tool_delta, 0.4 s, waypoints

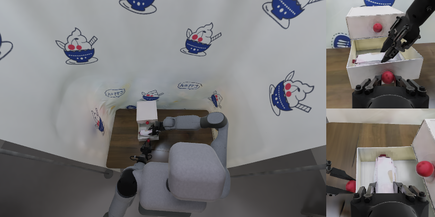R -112 1235 420, -57 82 4, -1 -5 100, 41. L -111 1240 340, 12 47 87, 99 0 -13, 29. Camera 1362, 1 88 47, 100 -2 0

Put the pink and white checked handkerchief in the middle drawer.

R492502408500500500501 L500500500500500500489
